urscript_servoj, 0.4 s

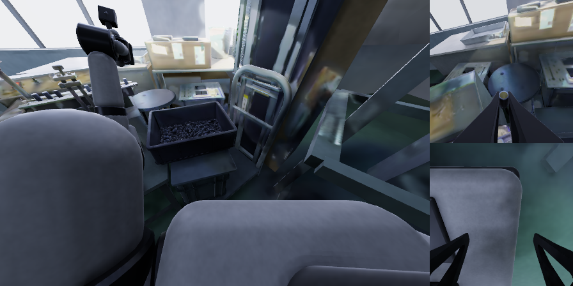R joints 56 20 3 -134 2 75 -1, 153 -200 -261, 0 1 -100, 0 -100 -1, 89. L joints -34 24 21 -110 9 70 -4, 657 432 403, 90 35 -25, 30 -93 -22, 12. Torso joints 280. Base. Camera 63 60 505, 70 -1 -72, 0 -100 1
servoj([0.9705, 0.3483, 0.0543, -2.3315, 0.0300, 1.3033, -0.0257]) # right
rq_move(3) # right
servoj([-0.6007, 0.4181, 0.3706, -1.9275, 0.1561, 1.2257, -0.0723]) # left
rq_move(222) # left
set_torso([0.280])
set_base([0.000, 0.000, 0.0000])

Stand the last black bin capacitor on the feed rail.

servoj([-0.5374, 0.3672, 0.5020, -2.0242, 0.1758, 1.2367, -0.0321]) # left
rq_move(255) # left
set_base([0.000, 0.000, -0.0009])
